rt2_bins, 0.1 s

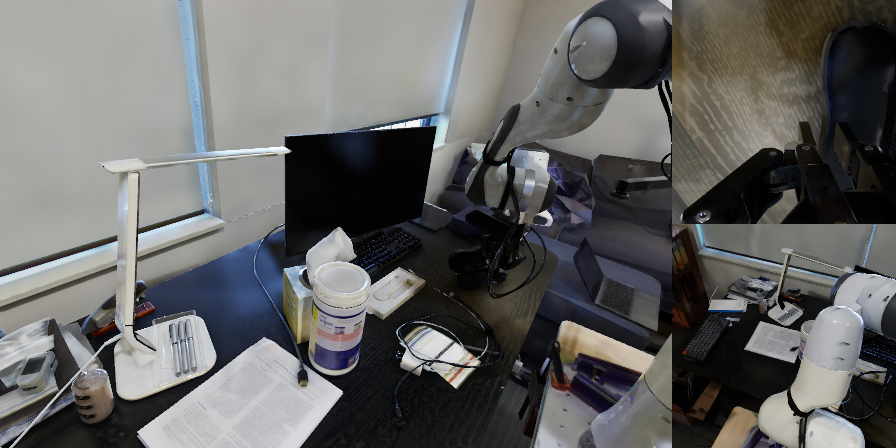R 315 -367 67, -4 2 -100, 88 -47 -5, 23. Camera 235 553 596, 50 -73 -47, -80 -60 8

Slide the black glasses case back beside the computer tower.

0 128 128 125 128 128 128 188
